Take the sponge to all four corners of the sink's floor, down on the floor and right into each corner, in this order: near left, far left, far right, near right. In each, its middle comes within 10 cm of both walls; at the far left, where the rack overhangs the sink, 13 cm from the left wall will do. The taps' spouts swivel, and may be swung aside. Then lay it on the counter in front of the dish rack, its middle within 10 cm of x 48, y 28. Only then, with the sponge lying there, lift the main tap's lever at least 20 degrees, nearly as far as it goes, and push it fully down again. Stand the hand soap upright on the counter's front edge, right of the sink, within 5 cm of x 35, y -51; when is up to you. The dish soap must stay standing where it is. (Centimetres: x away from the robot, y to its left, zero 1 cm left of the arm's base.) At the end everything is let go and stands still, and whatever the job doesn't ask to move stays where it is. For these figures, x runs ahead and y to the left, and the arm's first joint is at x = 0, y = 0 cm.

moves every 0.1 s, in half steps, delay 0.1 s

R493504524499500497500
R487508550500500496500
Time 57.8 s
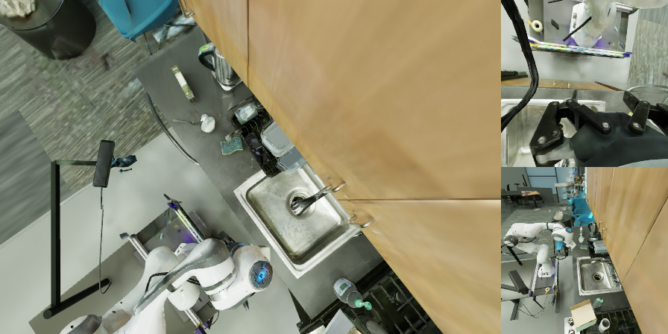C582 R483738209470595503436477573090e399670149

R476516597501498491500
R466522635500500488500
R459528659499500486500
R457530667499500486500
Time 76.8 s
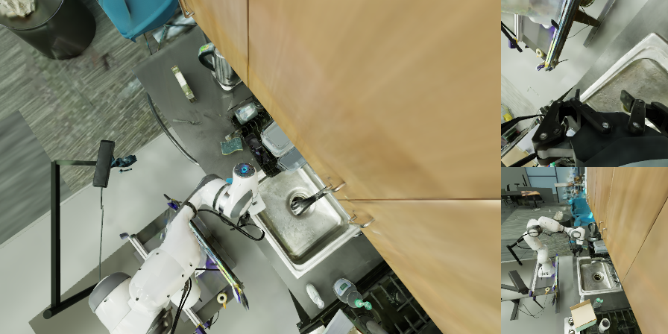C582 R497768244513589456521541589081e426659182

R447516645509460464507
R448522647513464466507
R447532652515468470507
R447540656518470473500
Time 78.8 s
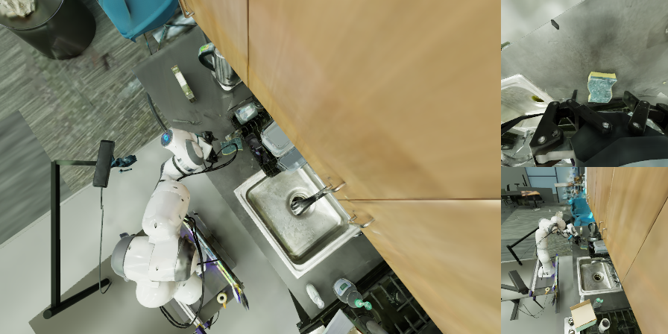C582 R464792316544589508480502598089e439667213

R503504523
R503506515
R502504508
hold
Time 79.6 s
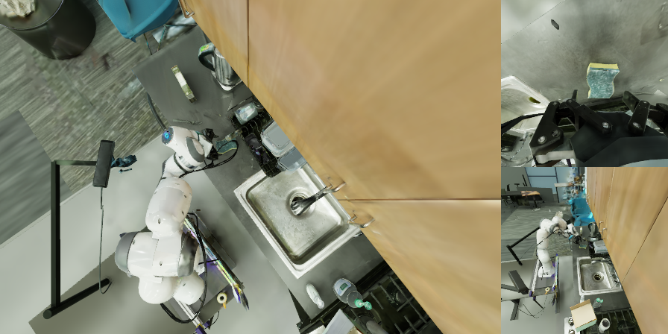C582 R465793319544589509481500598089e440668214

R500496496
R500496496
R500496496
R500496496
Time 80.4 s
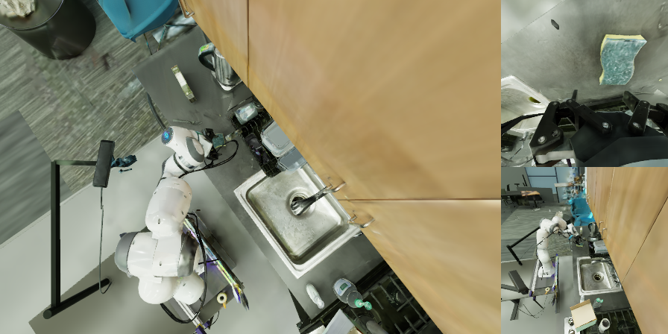C582 R463792319544589509481500598089e439668215

R432524514498498499500
R413534519
R413546524498498499500
R420552530
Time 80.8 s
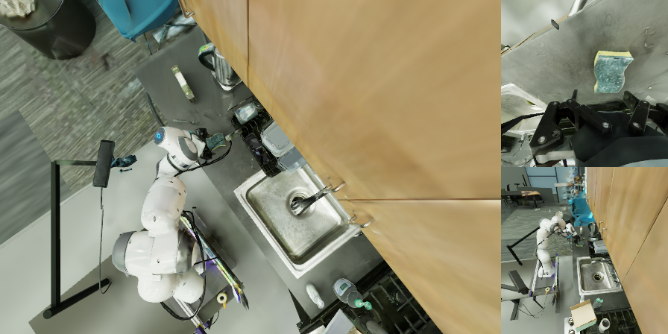C582 R451796321544589511478499598089e438670218

R458564529498498499500
R491576527497498501500
R512574523
R520566521497498501500
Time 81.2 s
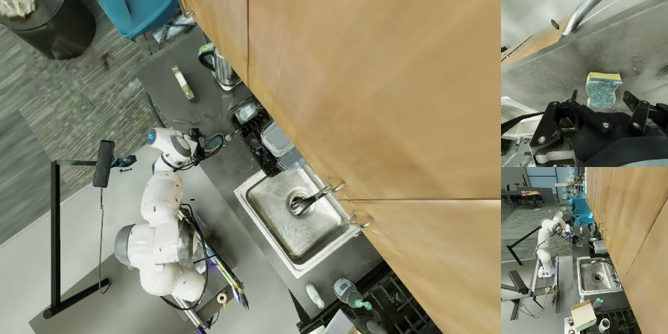C582 R449804322545589510477500597089e438673223

R513546521
R502530520
R496518519
R493512517
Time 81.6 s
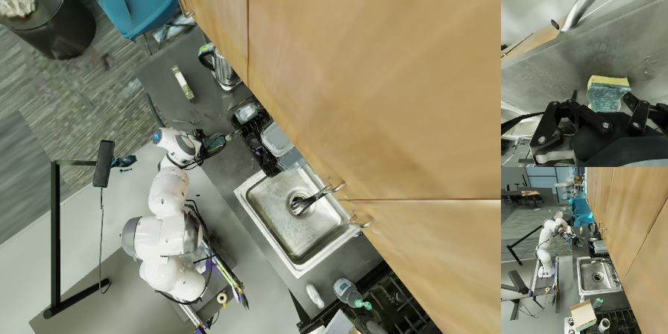C582 R451807323546588510476501597089e440675226

R494512515
R493514512
R496514511
R498512508
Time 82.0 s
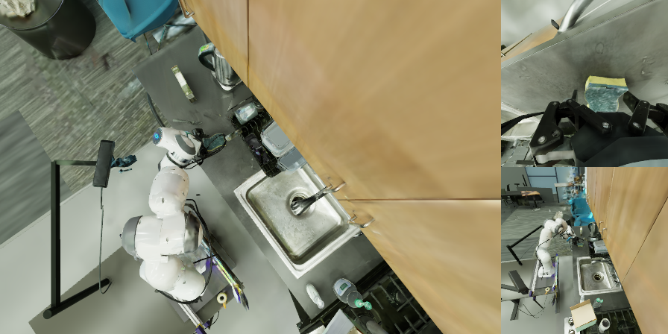C582 R450808324545589511476501597089e440676226

R499506506
hold
hold
hold
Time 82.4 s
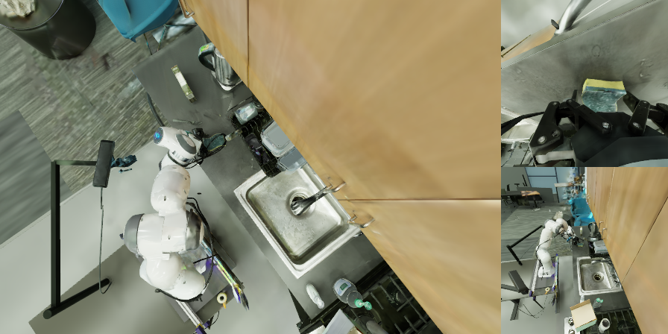C582 R450809325544589511476500597089e440677228

hold
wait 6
R499498497500500500460
R500498496500500500460
R499498497500500500460
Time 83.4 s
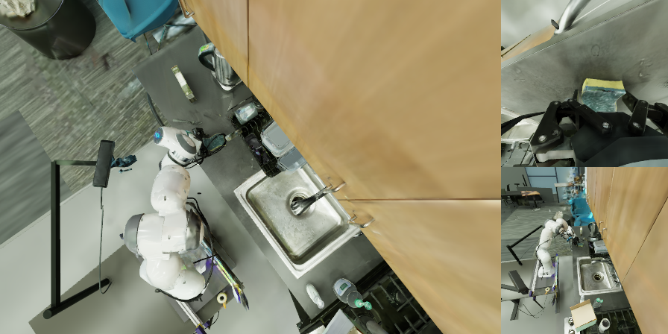C582 R450809325544589511476500597077e440677228

R500498496500500500460
R500498496500500500460
R500500496500500500460
R500500496500500500460
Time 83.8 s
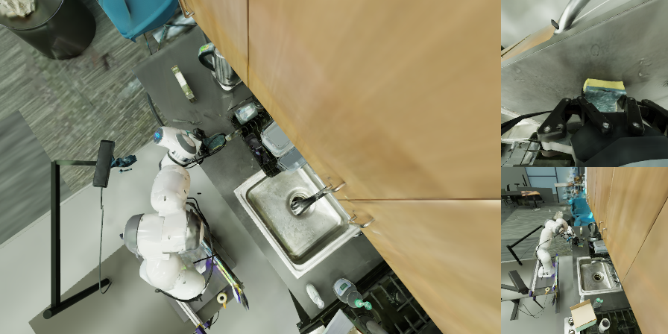C582 R450809325544589511476500597062e440677227

R500500496500500500460
hold
hold
hold
hold
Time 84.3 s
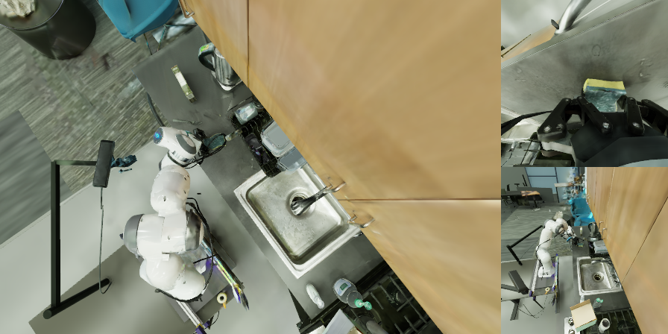C582 R450809325544589511476500597062e440676227

R492482491
R482464483
R476442461496498500490
R471428442488494500490
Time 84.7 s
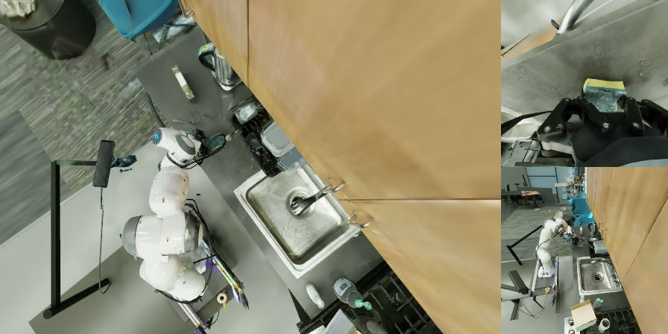C582 R449806324545589512476499597062e439674224

R488422421480490498490
R510420406472486496490
R541420401468486495490
R559422400468486495490
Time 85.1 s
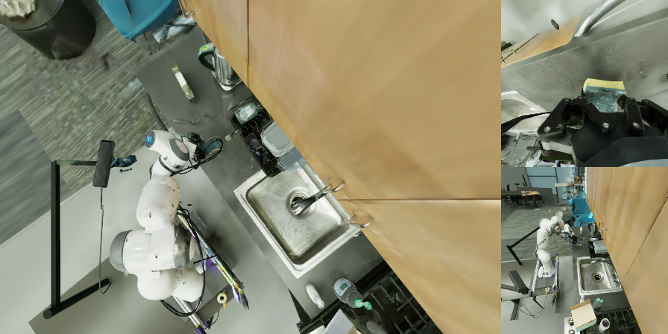C582 R449794312545589506470509595062e434667213

R574424404469484498490
R577426406471482502490
R579428407473480503490
R578428409475478504490
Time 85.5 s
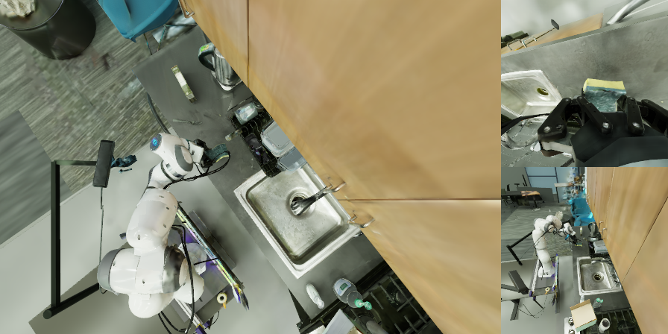C582 R460786302545589500464518591062e431663202

R579426411478478506490
R578426413480478507490
R584424410484480512490
R588424407488482514490
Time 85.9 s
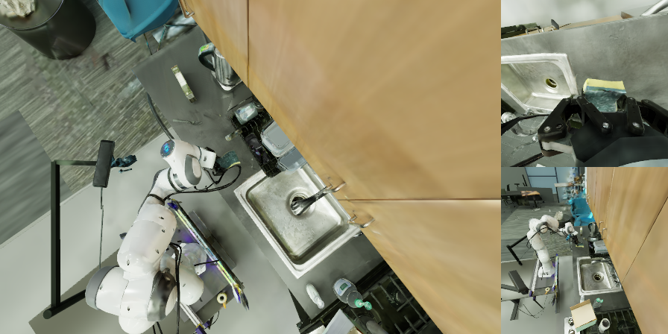C582 R475775288543590496455526585062e426660188

R593430410492488518490
R594434413497494521490
R596446421501498522490
R595454428505502524490
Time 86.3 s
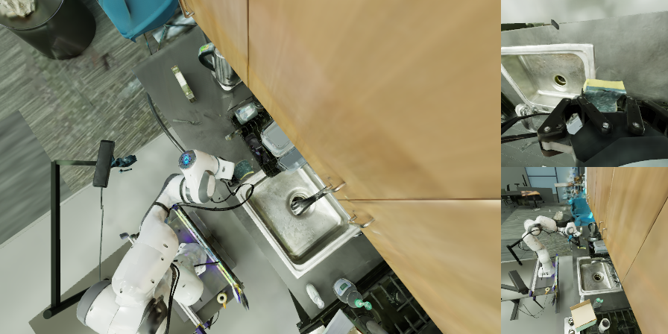C582 R490767276536593495452523585062e423659179

R599470437509502524490
R601480445511504525490
R610498457515500522490
R619510469516496521490
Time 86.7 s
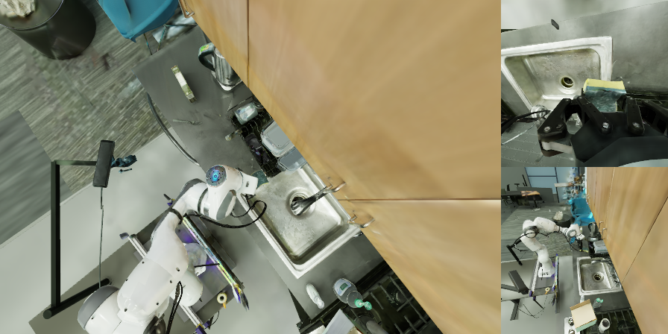C582 R506763265527596499455513588062e424659175

R632528479516490516490
R643542488515484513490
R642546489511480509490
R639546487509476505490
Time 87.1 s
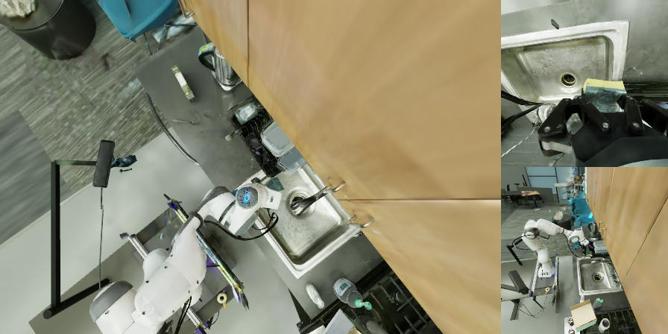C582 R527768257521597510450502587062e431659178

R622536480505474503490
R609526475502470504490
R596516465501468503490
R590510460499466502490
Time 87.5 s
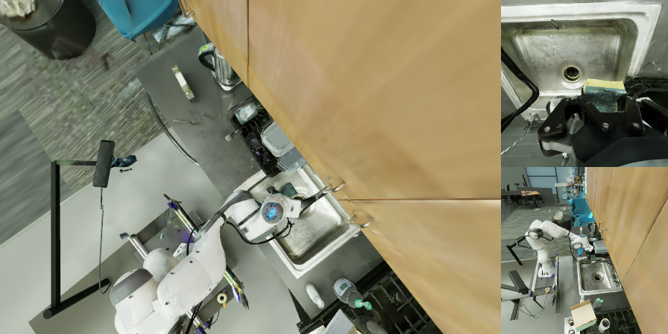C582 R539773251518598513442499581062e438659182

R589504454500462500490
R600496451499458497490
R606490448500454496490
R605490450499452497490
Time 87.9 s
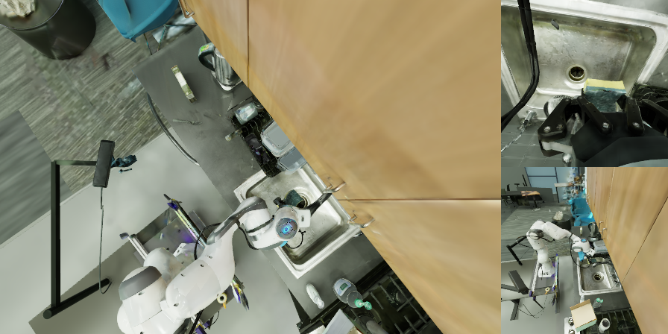C582 R547774241515597516429499571062e442660183

R601492449498448499490
R594496448499448502490
R594498445499446502490
R595500446499444502490
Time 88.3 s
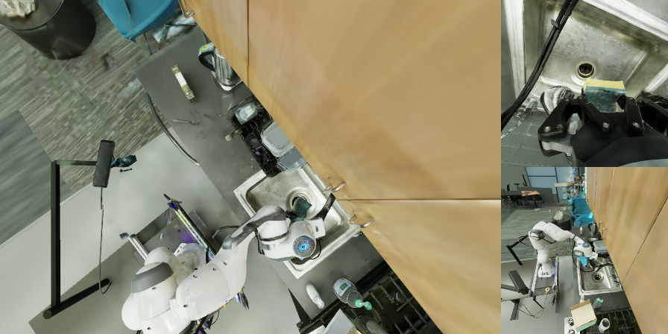C582 R558773230513597520415500553062e447661185

R597500452499446502490
R598500457498448503490
R586500471498456503490
R575500481501462503490
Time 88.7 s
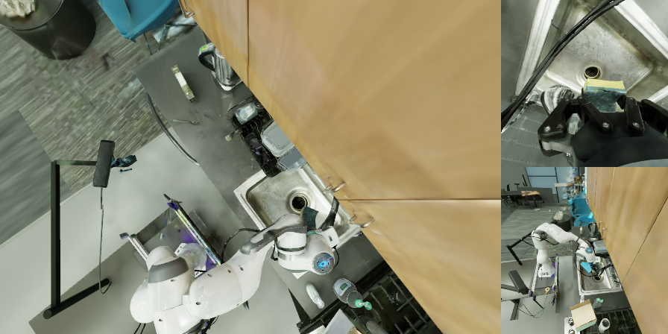C582 R568773220508598521406501533062e454664187

R557500498501472503490
R540500511502480504490
R527500518502486504490
R520500521502490504490
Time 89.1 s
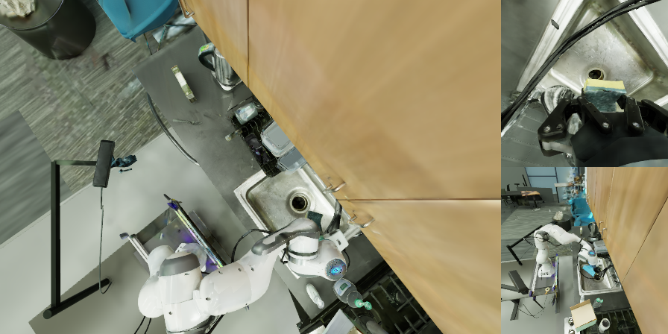C582 R573773218506598520403501525062e459666189

R519498520503490502490
R519498520503490502490
R518498517503492502490
R515498511
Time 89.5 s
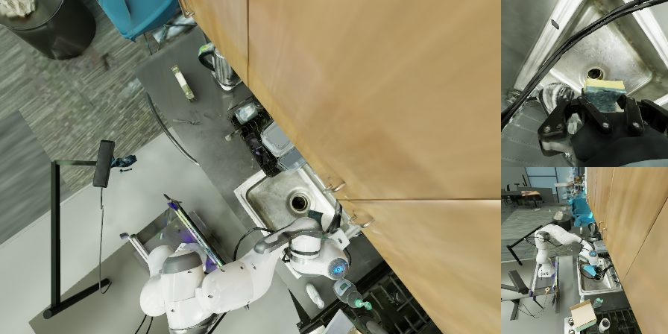C582 R574773220505597522402500522062e460667190

R510498506
R505500503
hold
hold
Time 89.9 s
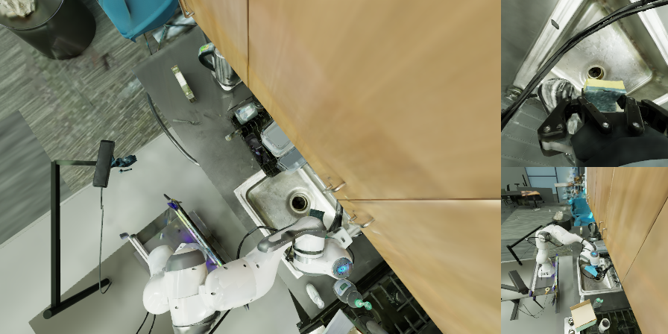C582 R576773220504597522402500521062e461667191

R496502502
R496502502
R497502501
R497502501
R497502501
R497502501
R497502501
R497502501
R478500494500498500490
R459500488500494500490
R432506486501486503490
R410506488501480503490
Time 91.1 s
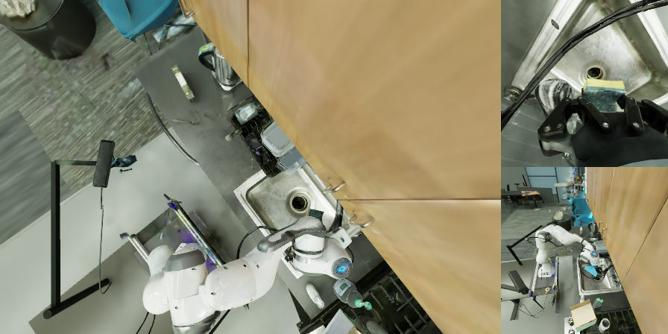C582 R572775220502597523402498518062e460666190

R384526505505460507490
R367542523507442511490
R363564541509428512490
R369578556512422511490
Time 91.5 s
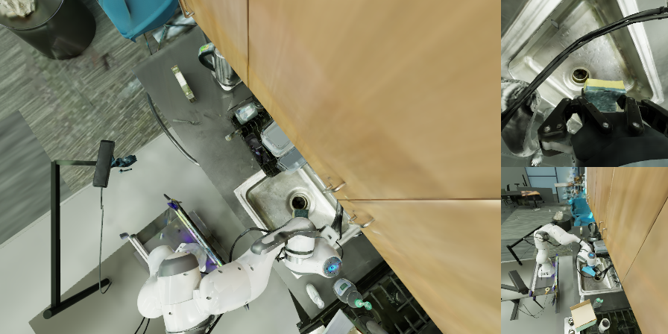C582 R558782222492597524400493494061e458665190

R382592566515420511490
R393602570516418509490
R404612574519418506490
R412620576522420506490
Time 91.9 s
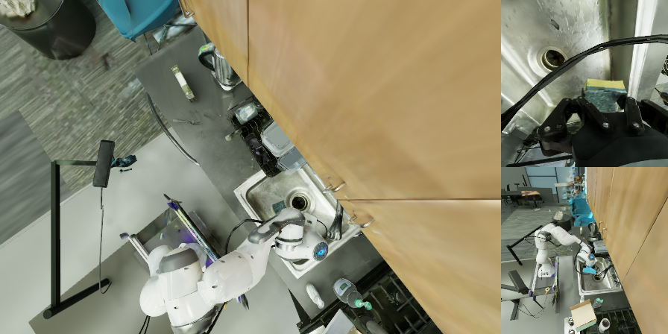C582 R540797233476594525412490454061e461668194

R419622576524422502490
R428622574525426501490
R446618566521444496490
R461612560516460496490
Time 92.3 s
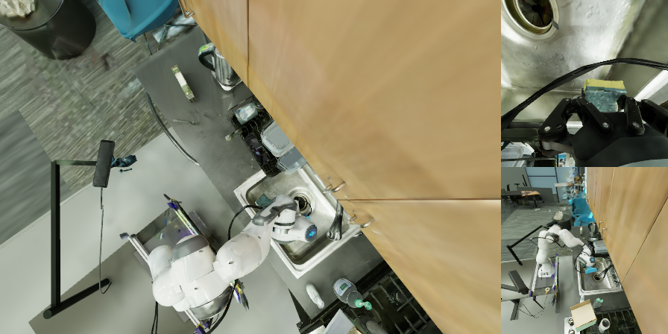C582 R526816245463589525436495423061e469674202

R481606549510478494490
R492602542506488494490
R505586528501494494490
R512572519501498494490
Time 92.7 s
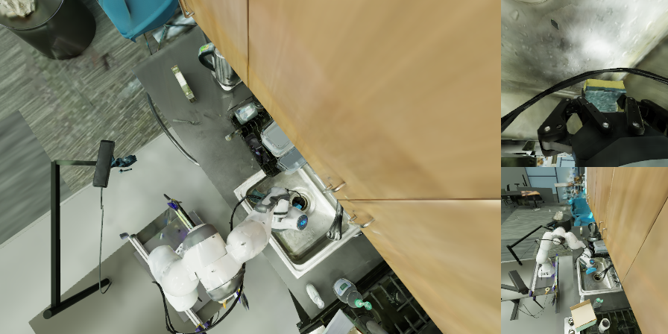C582 R520832252460588525444498417061e476682208

R517554510e537536503
R520542505e534528494
R521524500
R521510496
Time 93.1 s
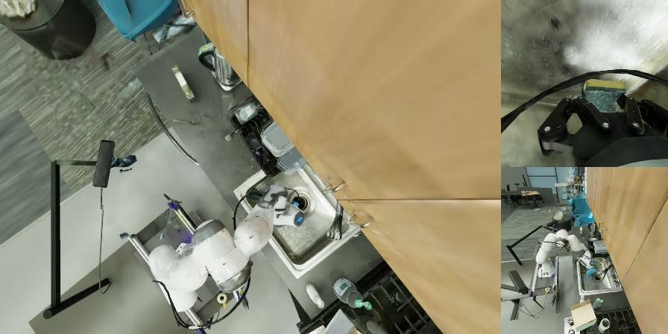C582 R520840254460588526443499418061e480686210

R519504495499498495490
R519504495497498494490
R535504507496508495490
R552504518498520496490
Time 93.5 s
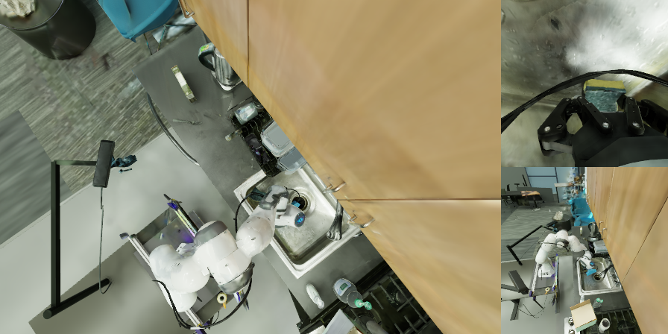C582 R522839254462588527443500418061e482688209

R582506538497540498490
R604508553497554501490
R617508565499564502490
R623508571499568502490
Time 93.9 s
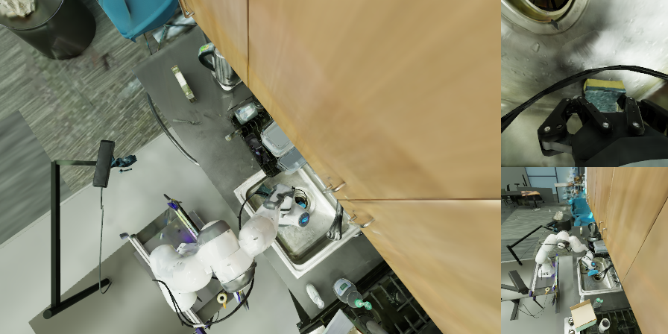C582 R537839261471589534425501434061e484691210

R622508572499570502490
R621508574499568502490
R615508573501566503490
R609508572501562503490
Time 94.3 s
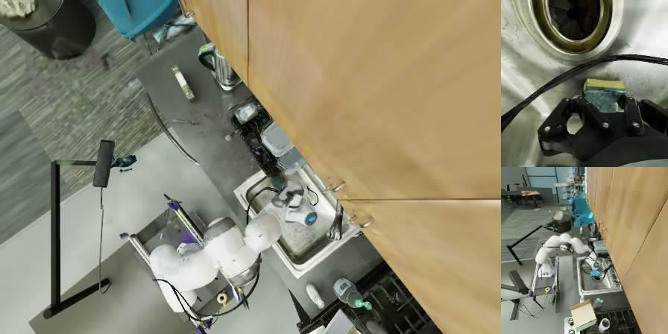C582 R553839268482589541409501458061e488697212

R585508560500550504490
R563508550498540503490
R537508535499526502490
R521508524497516501490e502516513
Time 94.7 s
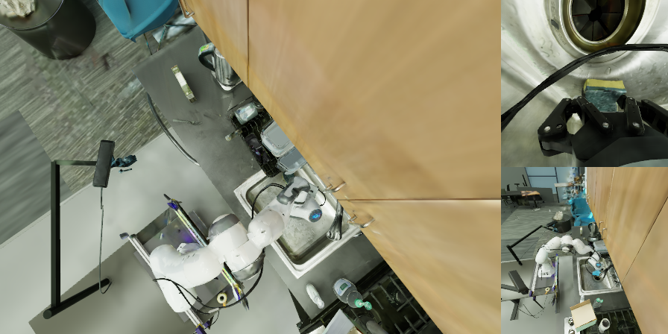C582 R564839275490589545403500477061e490702214

R508506514497510501490
R503506511497508501490
R500504507499506502490
R499504506
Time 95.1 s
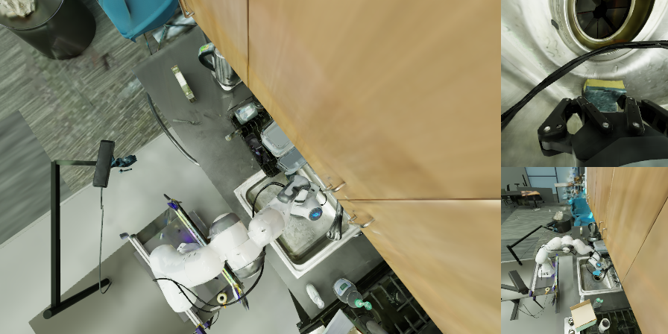C582 R565840276491589545402501480061e491703215

R499502506
R499502506
R498502503
R498502503
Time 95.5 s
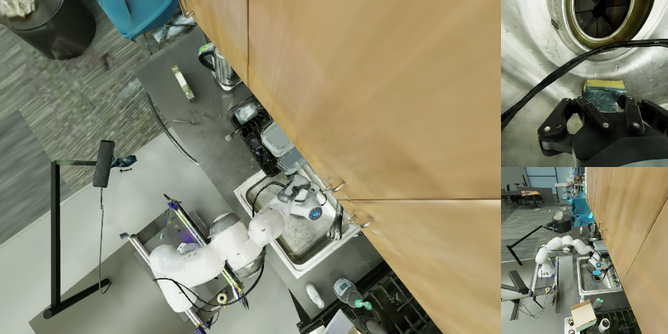C582 R565840277491589545402500481061e491704215

hold
hold
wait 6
R509500480497512501490
R519500463499526502490
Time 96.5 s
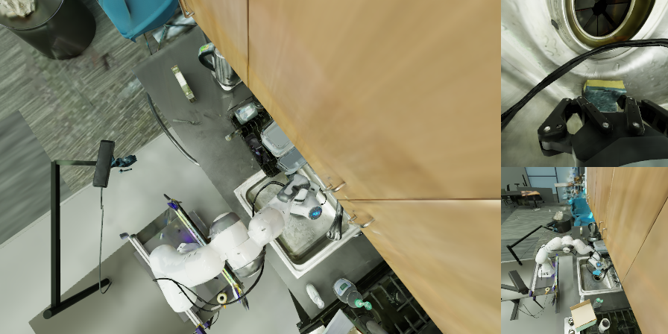C582 R566840277492589545401500483061e491704215

R537500436498544499490
R549500411498558499490
R555500388498568499490
R554502374497572501490
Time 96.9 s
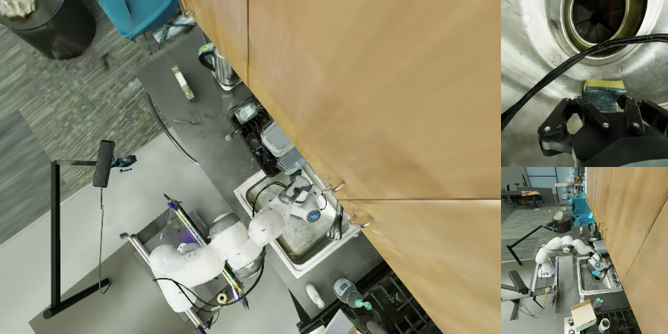C582 R572840272503588547400500506061e491703214

R550504369497574501490
R550502369496576502490
R553502371496580500490
R559500370496582500490
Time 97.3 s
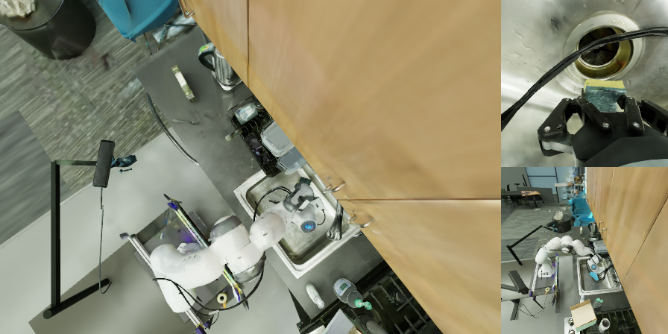C582 R579840260518588543409499541061e491702212

R560502371496586500490
R562502372497588501490
R558504379497588501490
R555506393499586502490
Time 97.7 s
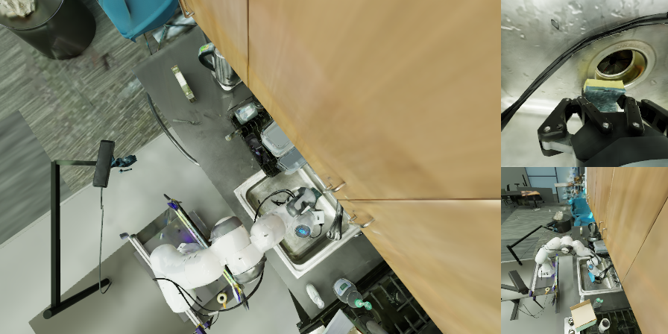C582 R588839242535589528438499579061e491703212

R548506412500578500490
R541506429498570499490
R534504441498560499490
R530504448498554499490
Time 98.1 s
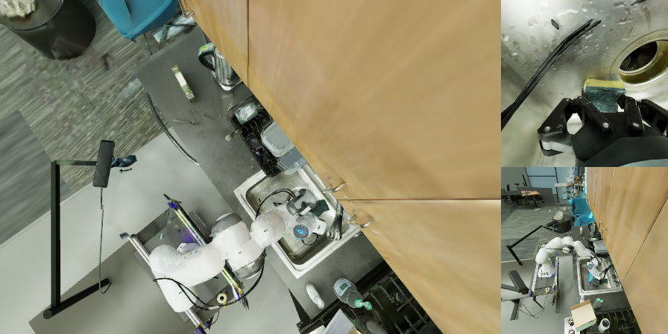C582 R594840233542589515469499595061e490706217

R528504451498548499490
R527504453497544498490
R526504455497540498490
R523504456497538501490
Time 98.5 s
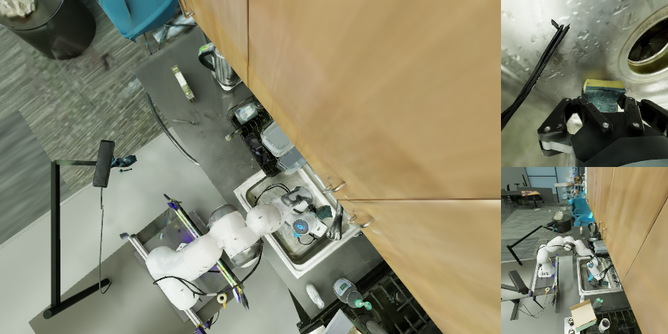C582 R597840229546589504491500600061e487710225

R519504463499532502490
R516504468501528503490
R509504475501518503490
R506504481501510505490
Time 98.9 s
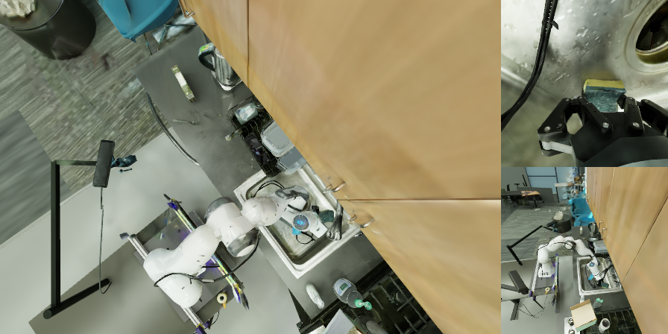C582 R599840226547588497504501600061e485714230

R504504484501504505490
R504502486501502505490
R494502483501510505490
R484502479503518506490
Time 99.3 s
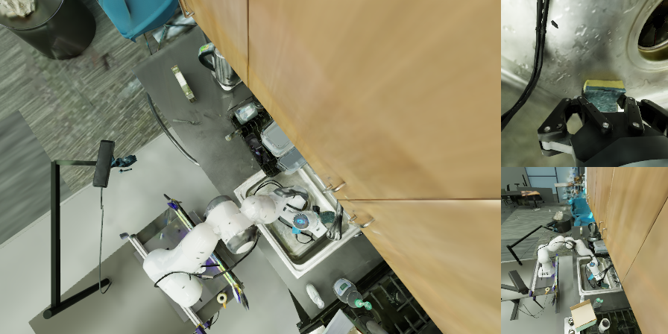C582 R600840225547588496508500600061e483715232

R473502475501528505490
R460502473500534504490
R450502471499538506490
R442504469499542506490
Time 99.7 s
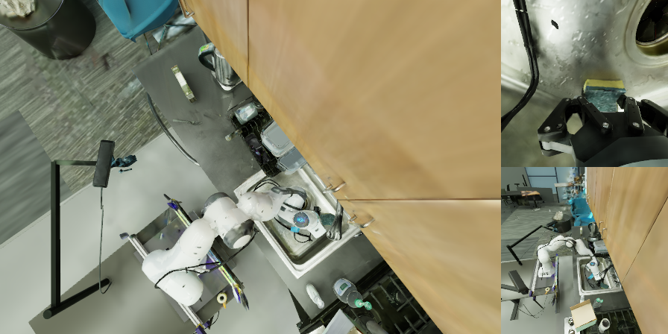C582 R598840223546588491521499598061e479717236

R436504463499546506490
R432504458499548506490
R426504453499550506490e440510544
R421506448500554507490e439510541
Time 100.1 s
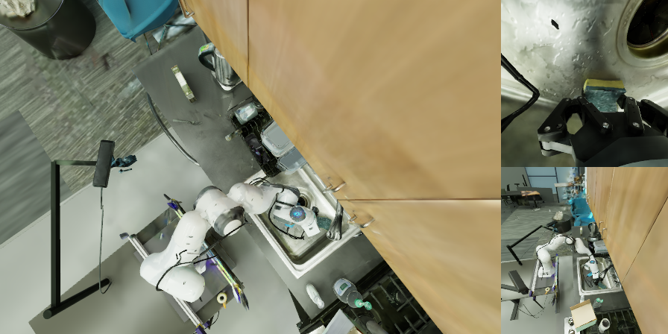C582 R590839220543588480545499589061e470720245

R412506440500560507490
R404506434500564507490
R392506427499568506490
R384506422499570506490
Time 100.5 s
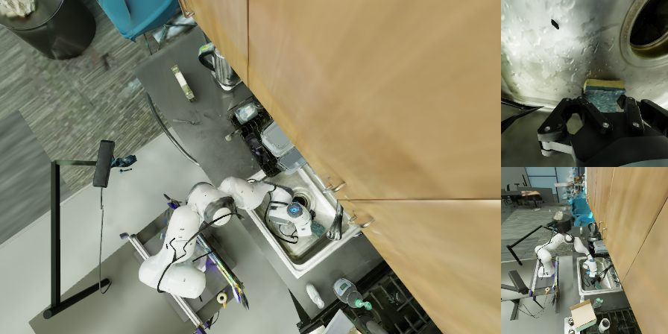C582 R581839214536588470567498574061e462723250

R379506417499570506490
R376506415499568506490
R392508427500556507490
R410508439500542507490e476484505
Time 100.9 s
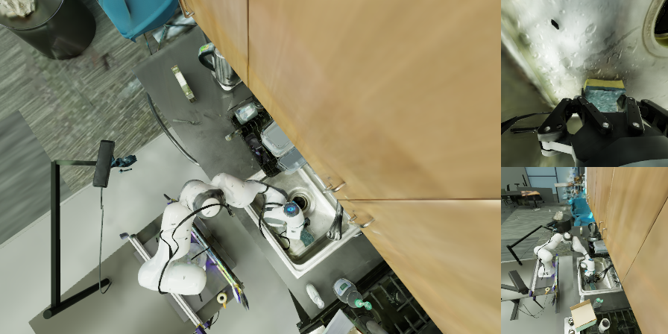C582 R567839204525588459588497548061e454725254

R435508460500528507490
R453506473502516508490
R463504484504510509490
R468504488504508509490
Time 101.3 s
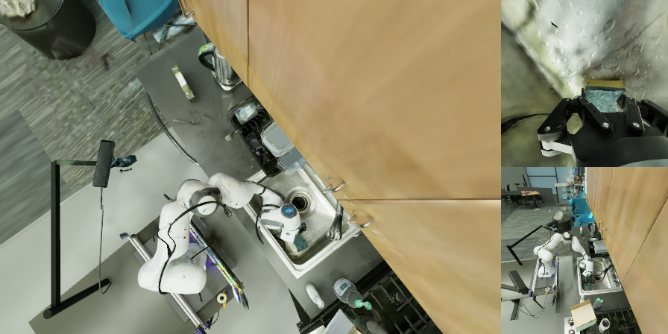C582 R564839201522588457591497541061e452725255

R470504492504506509490
R470502492504506509490
R473502494505504507490
R478502499503504506490
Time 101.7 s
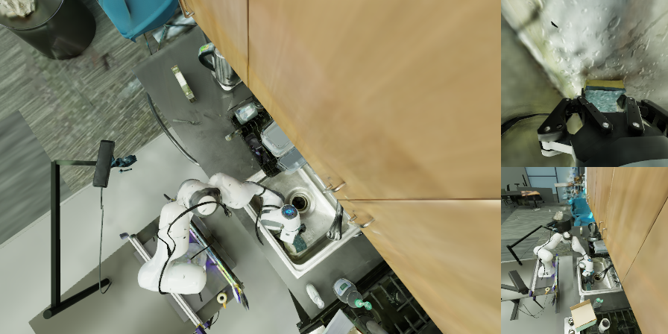C582 R562840200520588457592499540061e452725254

R483502502
R490502506
R497502505
R501502505
